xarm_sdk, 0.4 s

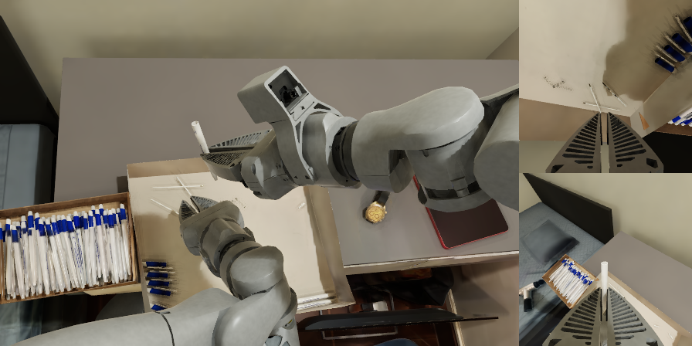R 610 -30 322, 36 48 -80, 66 -73 -14, 8. L 619 -1 71, 60 22 -77, -37 93 -2, 10. Camera 372 27 881, 34 -19 -92, -14 -98 15
right.set_servo_cartesian([609.7, -29.5, 321.9, -170.2, -35.5, 36.4])
right.set_gripper_position(58)
left.set_servo_cartesian([619.3, -1.0, 71.0, -178.6, 39.4, -157.6])
left.set_gripper_position(70)

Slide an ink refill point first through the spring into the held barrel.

right.set_servo_cartesian([609.8, -29.6, 321.9, -170.2, -35.5, 36.4])
right.set_gripper_position(34)
left.set_servo_cartesian([650.0, -2.4, 48.7, -180.1, 38.4, -161.0])
left.set_gripper_position(79)
